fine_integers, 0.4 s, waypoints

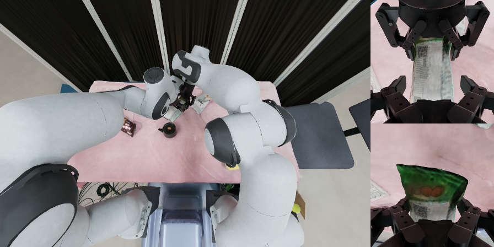R 560 33 123, -48 31 -82, -54 -84 0, 73. L 521 58 175, 20 -13 -97, -55 -83 0, 85. Camera 142 -28 851, 37 3 -93, 6 -100 -1
55955,3329,12304,-27305,8112,8589,7303,52100,5800,17534,29278,-8792,3547,8493

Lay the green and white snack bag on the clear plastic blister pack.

55955,3329,12304,-27305,8112,8589,7300,52006,6116,14943,29280,-8791,3561,8500
